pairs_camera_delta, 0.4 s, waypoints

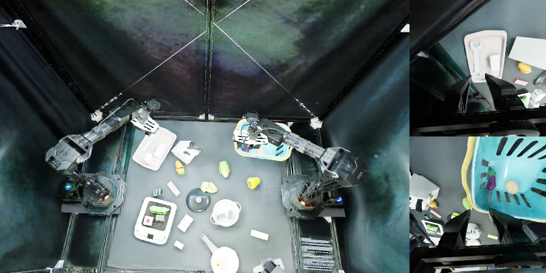R 177 52 1176, -19 40 90, 98 11 16, 44. L -283 -19 1231, -1 40 91, 87 46 -19, 32. Camera 1248, 1 -41 -91

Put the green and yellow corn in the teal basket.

R: position x=-74 y=+69 z=+21 rotation rx=+7.9 ry=+6.7 rz=-7.7 grip=+16 | L: position x=+0 y=+0 z=+0 rotation rx=+0.0 ry=+0.0 rz=-0.1 grip=-1
